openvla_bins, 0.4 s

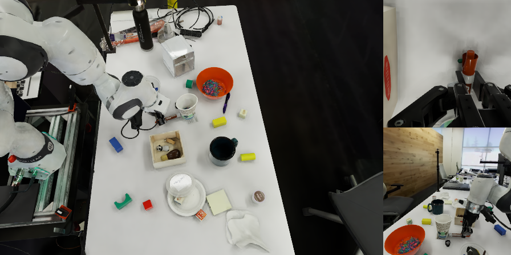R -132 -36 1123, 19 38 90, -35 -83 43, 17. Camera 999, -1 -45 -89

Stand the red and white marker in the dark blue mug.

123 128 118 128 128 128 0
